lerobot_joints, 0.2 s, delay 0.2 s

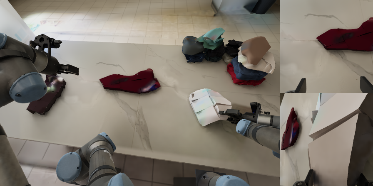R joints -113 -99 -140 -27 143 -3, 385 -423 110, 36 71 -60, -13 -60 -79, 68. L joints -44 -53 -111 -86 69 42, 374 407 425, 48 -1 -88, 0 -100 1, 87. Camera 7 4 875, 54 11 -84, 13 -99 -4
{"right_j1.pos": -112.7, "right_j2.pos": -98.6, "right_j3.pos": -139.7, "right_j4.pos": -26.6, "right_j5.pos": 143.1, "right_j6.pos": -2.6, "right_grip.pos": 77, "left_j1.pos": -44.1, "left_j2.pos": -53.2, "left_j3.pos": -110.9, "left_j4.pos": -85.5, "left_j5.pos": 69.5, "left_j6.pos": 41.6, "left_grip.pos": 100}

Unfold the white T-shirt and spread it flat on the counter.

{"right_j1.pos": -102.0, "right_j2.pos": -84.1, "right_j3.pos": -144.6, "right_j4.pos": -20.8, "right_j5.pos": 126.6, "right_j6.pos": 7.8, "right_grip.pos": 33, "left_j1.pos": -44.1, "left_j2.pos": -53.2, "left_j3.pos": -110.9, "left_j4.pos": -85.5, "left_j5.pos": 69.5, "left_j6.pos": 41.6, "left_grip.pos": 100}
